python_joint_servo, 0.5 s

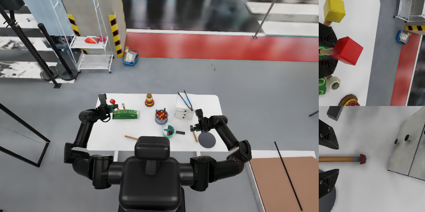R joints -38 -63 38 -98 -99 70 -33, 443 -342 72, 29 7 -95, 23 -97 0, 41. L joints -28 47 -11 -96 85 56 32, 603 330 171, 72 -12 -69, 4 -98 21, 15. Camera -169 -22 1339, 55 -1 -83, 1 -100 2
right.servo_j([-0.655, -1.098, 0.661, -1.715, -1.720, 1.218, -0.578])
right.gripper.move(0.041)
left.servo_j([-0.489, 0.812, -0.186, -1.671, 1.484, 0.979, 0.561])
left.gripper.move(0.015)

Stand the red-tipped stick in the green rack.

right.servo_j([-0.655, -1.098, 0.662, -1.718, -1.718, 1.218, -0.577])
right.gripper.move(0.042)
left.servo_j([-0.503, 0.801, -0.204, -1.646, 1.472, 0.987, 0.557])
left.gripper.move(0.000)
